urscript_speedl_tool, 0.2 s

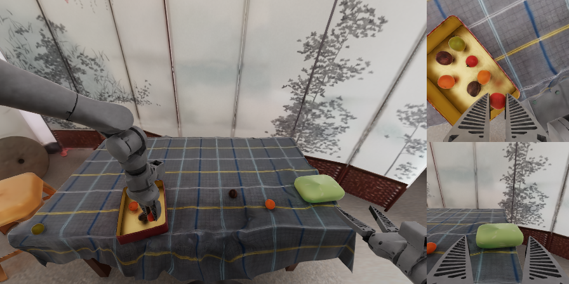R 512 541 368, -2 26 97, 100 0 2, 119. L -219 599 374, 0 100 0, 92 0 -40, 32. Base. Camera 675, 1 57 82, 100 -2 0

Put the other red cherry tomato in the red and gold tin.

speedl(in_tool([0.000, 0.000, 0.000, 0.00, 0.00, 0.00]), a=5) # right
rq_move(2) # right
speedl(in_tool([-0.001, -0.001, 0.061, 0.00, 0.00, 0.00]), a=5) # left
rq_move(193) # left
set_base([0.000, 0.000, 0.00])
